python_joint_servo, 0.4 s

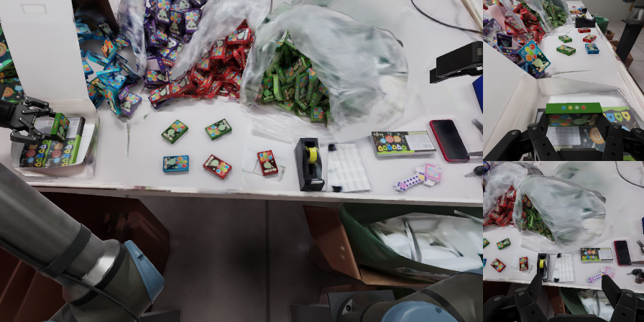R joints -73 -55 -110 -79 83 15, 378 -368 432, 47 -1 -88, -1 -100 1, 88. L joints -41 -133 -80 -102 56 151, 563 518 59, 2 -82 -57, -100 -2 0, 74. Camera 75 5 747, 46 -4 -89, -5 -100 2
right.servo_j([-1.279, -0.967, -1.926, -1.374, 1.444, 0.265])
right.gripper.move(0.088)
left.servo_j([-0.724, -2.315, -1.394, -1.785, 0.981, 2.634])
left.gripper.move(0.074)

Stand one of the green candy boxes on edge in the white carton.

left.servo_j([-0.793, -2.239, -1.555, -1.655, 0.922, 2.569])
